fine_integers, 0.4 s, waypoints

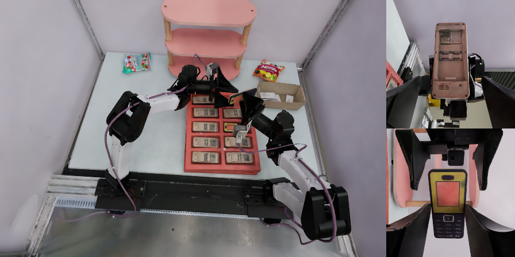R 313 -164 248, 64 77 -1, 1 0 100, 48. L 326 -123 249, 2 -100 -1, -1 -1 100, 86. Camera -199 10 946, 47 1 -88, 6 -100 2
31300,-16370,24833,6721,18282,18169,4847,32645,-12303,24921,15795,73,220,8596

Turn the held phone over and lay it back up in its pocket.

31316,-16366,24857,6729,18288,18167,586,32665,-12208,24815,15796,26,162,4600
